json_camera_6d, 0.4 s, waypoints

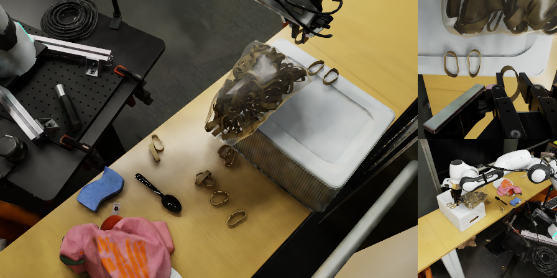R 218 -249 861, 13 44 89, -72 -57 39, 25. Camera 900, 1 -45 -89
{"arm": {"position": [0.218, -0.249, 0.861], "rotation": [-0.682, 0.690, -0.241, -0.719, -0.573, 0.393], "gripper": 0.025}}

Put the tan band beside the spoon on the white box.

{"arm": {"position": [0.241, -0.223, 0.895], "rotation": [-0.671, 0.710, -0.214, -0.724, -0.565, 0.397], "gripper": 0.000}}
